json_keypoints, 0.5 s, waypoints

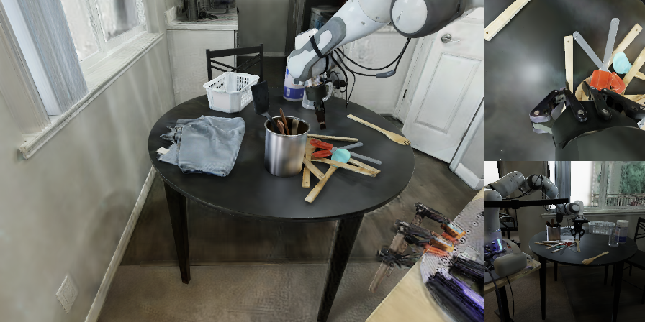R 655 -208 64, -27 -19 -95, -67 74 4, 36. Camera 70 647 551, 65 -51 -56, -61 -79 1
{"arm": {"points": [687.5, -185.0, 177.3, 674.3, -228.3, 62.7, 636.7, -186.7, 65.1]}}

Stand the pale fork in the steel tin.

{"arm": {"points": [697.9, -182.2, 169.0, 685.6, -230.6, 56.4, 648.1, -189.7, 56.6]}}
